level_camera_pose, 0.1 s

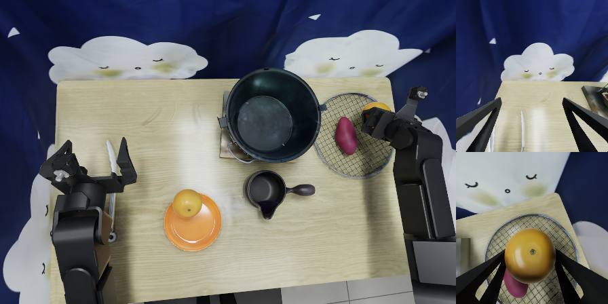R 471 634 194, 9 81 57, 98 4 -21, 72. L -203 523 87, -7 36 93, 100 0 7, 99. Camera 733, 10 98 15, 99 -10 0
R618659299509581557598504479072 L449631272493536593600500507099

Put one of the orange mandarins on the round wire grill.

R619659300509581557597504478045
